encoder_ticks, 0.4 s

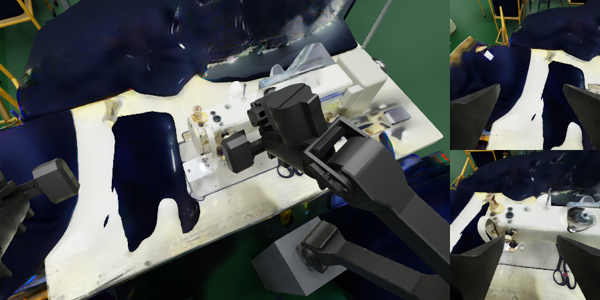R joints 16 51 60 -49 10 11, 265 -187 261, 77 3 -63, 1 -100 -4, 72. L joints 0 69 74 -45 0 0, 347 230 280, 76 0 -65, 0 -100 0, 86. Camera 45 -3 718, 40 -21 -89, -47 -88 0
2225,2626,2731,1489,2163,2176,72,2048,2832,2888,1532,2048,2049,86

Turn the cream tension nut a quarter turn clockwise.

2405,2536,2463,1661,2273,2385,32,2048,2832,2888,1532,2048,2049,86
